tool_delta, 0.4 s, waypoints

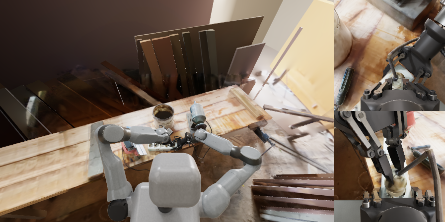R 16 1122 541, -75 67 1, 0 -1 100, 62. L 32 1058 540, 30 91 29, 70 0 -71, 21. Camera 1144, -1 76 65, 100 2 0

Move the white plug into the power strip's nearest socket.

R500500500500500500460 L491500519500500500479
